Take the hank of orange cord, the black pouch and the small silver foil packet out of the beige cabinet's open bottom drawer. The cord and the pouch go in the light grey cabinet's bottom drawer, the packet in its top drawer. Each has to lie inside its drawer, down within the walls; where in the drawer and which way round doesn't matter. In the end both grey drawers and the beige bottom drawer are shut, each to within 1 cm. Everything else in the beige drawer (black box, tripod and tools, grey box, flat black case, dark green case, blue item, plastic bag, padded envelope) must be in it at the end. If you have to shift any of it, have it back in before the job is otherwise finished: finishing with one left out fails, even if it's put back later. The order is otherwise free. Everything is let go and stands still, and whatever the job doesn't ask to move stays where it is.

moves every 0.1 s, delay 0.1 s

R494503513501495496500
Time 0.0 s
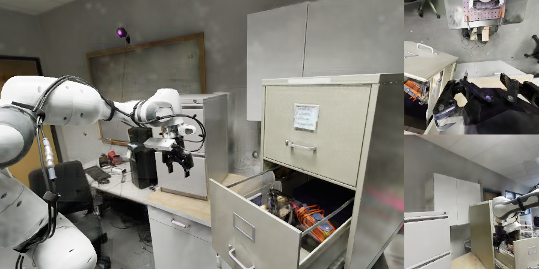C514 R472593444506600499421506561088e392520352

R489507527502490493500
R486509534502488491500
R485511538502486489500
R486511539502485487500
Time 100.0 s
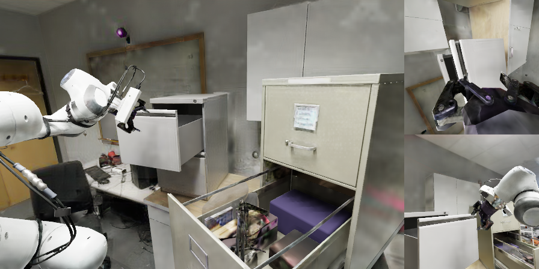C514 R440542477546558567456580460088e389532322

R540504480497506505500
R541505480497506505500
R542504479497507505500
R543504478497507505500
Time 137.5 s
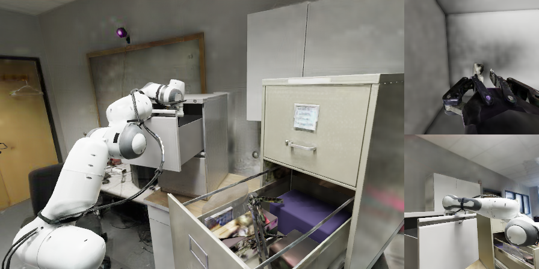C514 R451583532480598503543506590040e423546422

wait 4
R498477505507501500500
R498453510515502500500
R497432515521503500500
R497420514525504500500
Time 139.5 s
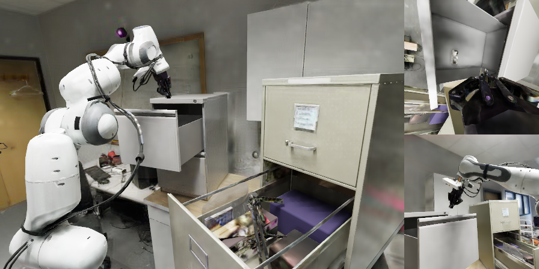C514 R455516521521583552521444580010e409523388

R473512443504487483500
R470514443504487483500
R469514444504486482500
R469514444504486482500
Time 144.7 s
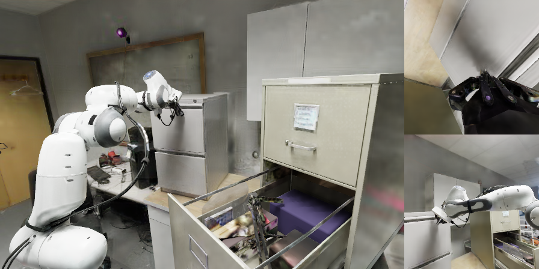C514 R469546560533566567474438574010e413531406

R502500513501497497500
R502500513501497497500
R502500513501497497500
R501500512501497498500
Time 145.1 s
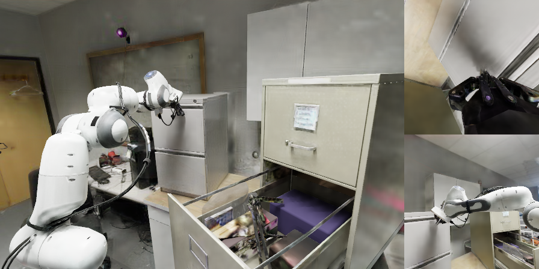C514 R470546562533566567474438574010e414532407

R498495503501497498500
R494489495501497497500
R489482484501497497500
R484475472501497497500
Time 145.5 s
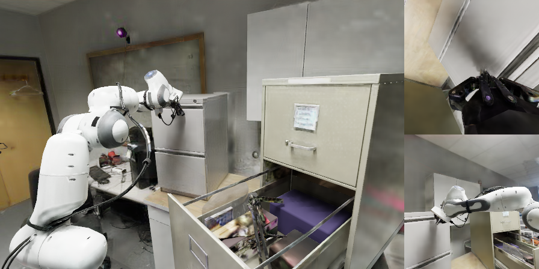C514 R469543561534565568474437573010e413531406

R482475467500497497500
R480482465499497498500
R482493471498497498500
R485502479497497498500
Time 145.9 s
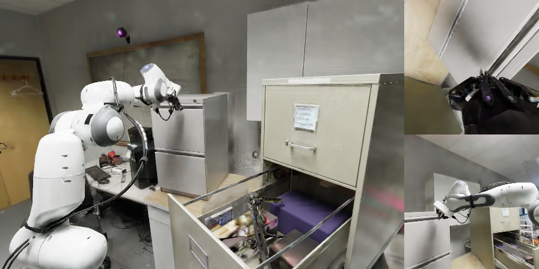C514 R467536555534564569474436572010e412528402

R487507485497497498500
R488508489497497497500
R489507491498497497500
R489506491498497497500
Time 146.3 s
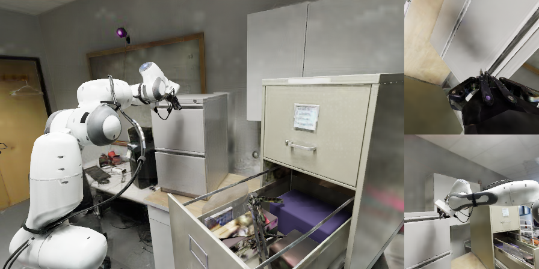C514 R466536553533565569473437573010e411527399

R491505492498497498500
R494505494
R497505497
R500504499
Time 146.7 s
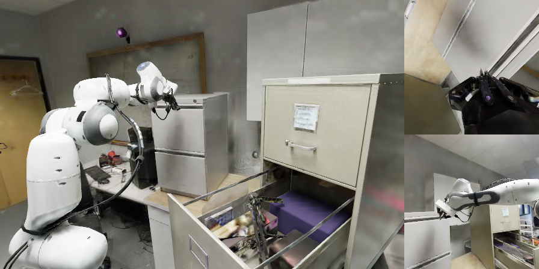C514 R464537551533565568471438573010e410526397

R501503502
R501501503
R501499503
R501498503
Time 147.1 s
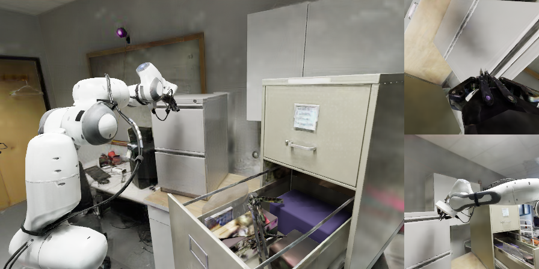C514 R464538551532566568471439573010e410526396

R501498503
R502499503
R501499503
R501500502
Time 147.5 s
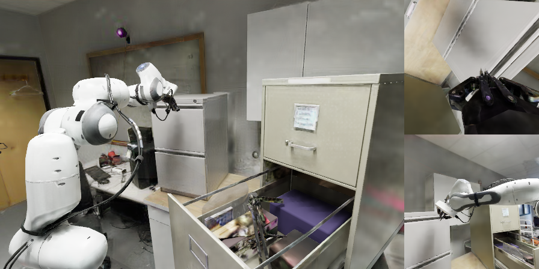C514 R464538551533565568471438573010e410526396

R502500502
R502500502
R501500502
R501500502
R501500502
R501499502
R501499502
R500498502
R500498501
R500498501
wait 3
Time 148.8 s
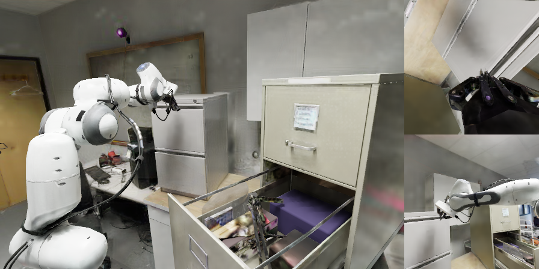C514 R464537552533565569470438573010e410526397

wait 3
R501504485498500500500
R502507470497499500500
R503509456495498500500
R501511444494497500500
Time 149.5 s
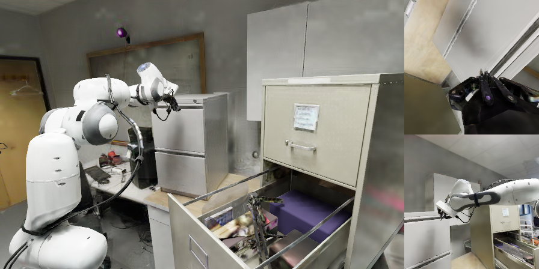C514 R466538548533566568470439574010e410524393

R498513437493497500500
R496515434492496501500
R495518432492496501500
R495519432492496502500
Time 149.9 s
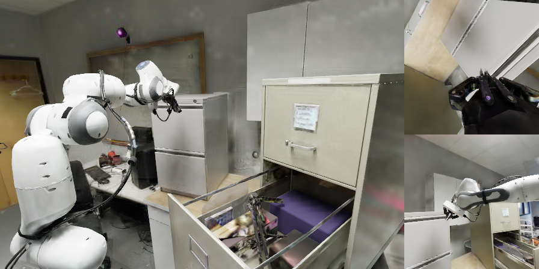C514 R467539534533569565468444576010e408521383

R496520432492496502500
R497521432492496502500
R497521432492496502500
R497521433492496502500
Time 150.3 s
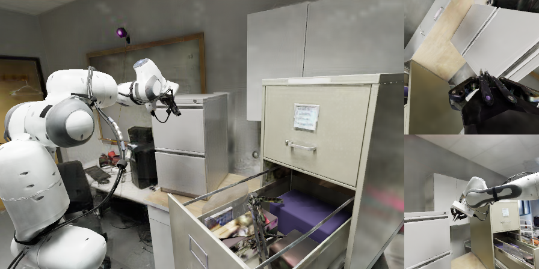C514 R468541521532572561466448579010e405519373

R496521433492496503500
R496521434493496503500
R496521435493496503500
R496521435493496503500
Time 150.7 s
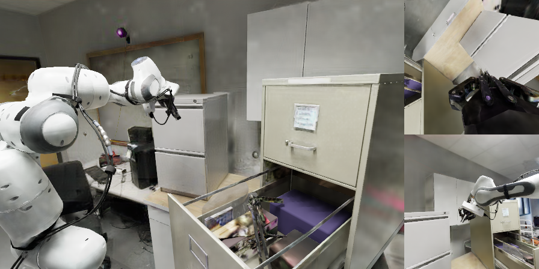C514 R469544504531576557464454581010e402519360

R496521435493495503500
R496521436493495503500
R496521436493495503500
R496522437493496503500
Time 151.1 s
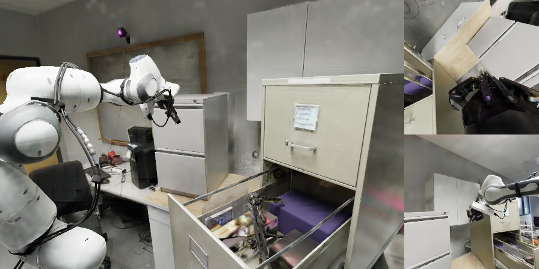C514 R470546491530579553463459583010e399520351

R496522438494496503500
R496522438494496502500
R497522437493495502500
R497523438493495502500
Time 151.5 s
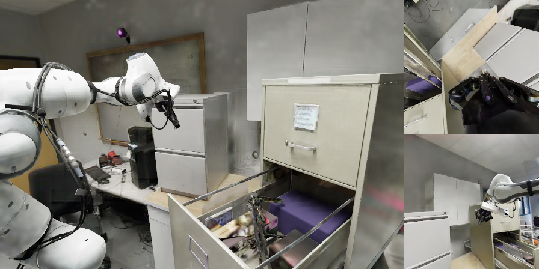C514 R470549477528583549461463584010e396522342

R498523438493495501500e485517459
R498523438493496501500e484518460
R498523439493496501500
R497523440493496501500
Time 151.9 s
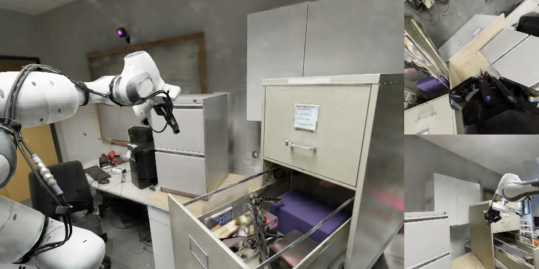C514 R471551460527586544459469586010e392526332

R497523440493495501500
R498524441494495502500
R498524441494495502500
R498524441494495502500
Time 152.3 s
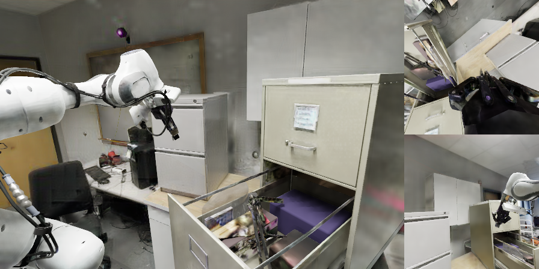C514 R472554446526588540457473586010e389530326

R497524443494495501500
R496524444494495501500
R496525444493495501500
R496525445493495502500
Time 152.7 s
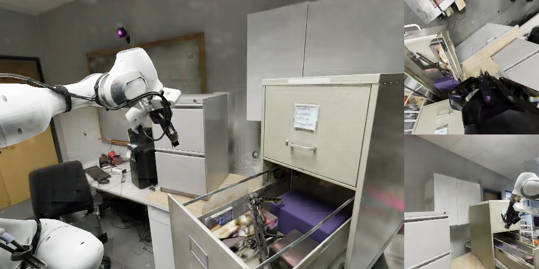C514 R472556429525590534455479587010e384536318

R497525445494495502500
R497525445494495502500
R497525446494494502500
R497525447494494502500
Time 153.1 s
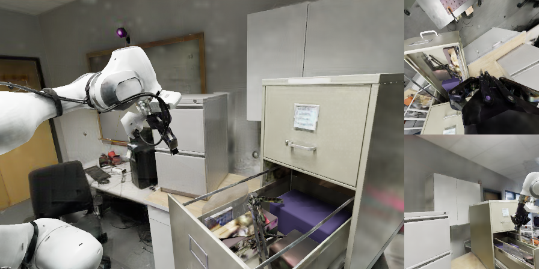C514 R473559414525592529454485587010e380540314

R496525448494494502500e484524480
R496526449494494502500e483524482
R497526449494494502500
R497526449494494502500
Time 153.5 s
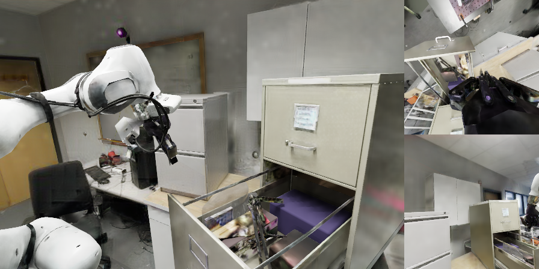C514 R474561401524594524452489587010e376545311

R497526450495494502500
R496526451495494502500
R496526451495493502500
R496526452495493502500
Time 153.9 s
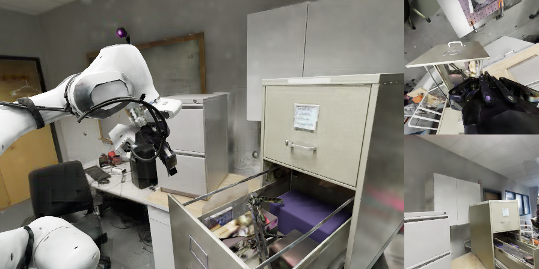C514 R475564386524595519451495587010e372549308

R496530454495493502500
R496534455495493502500
R496536458495493502500
R495545469496494502500
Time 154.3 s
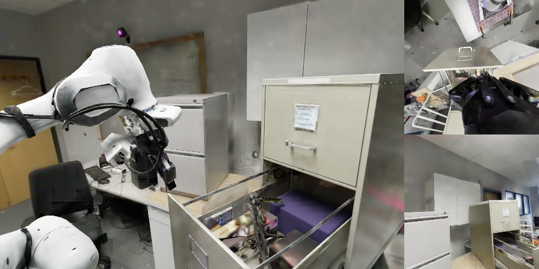C514 R476569370523596514449500586010e368555306

R494550480498494502500
R493552490499494502500
R493549496499494502500e488524491
R495539501500494501500e491519493
